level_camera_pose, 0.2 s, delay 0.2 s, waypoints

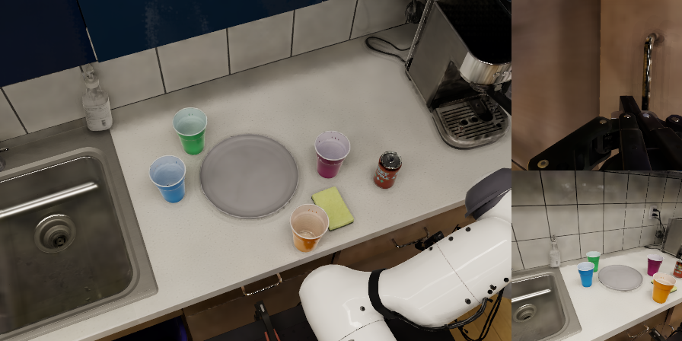R 456 1431 660, -48 64 60, -27 -76 60, 0. Camera 1427, 0 85 53, 100 0 0
R614858415452564560473424560000

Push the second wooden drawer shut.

R611859423452562562477423560000
